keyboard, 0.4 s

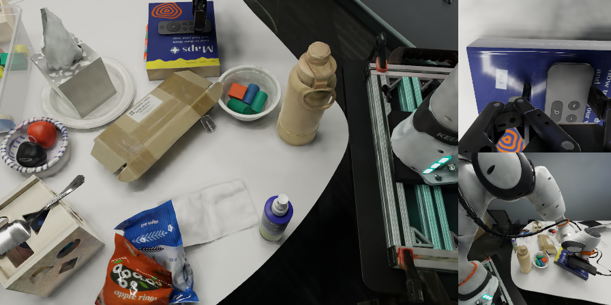R -83 675 740, -14 99 -2, 9 0 -100, 66. Camera 727, 0 89 46, 100 0 0

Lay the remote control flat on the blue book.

-
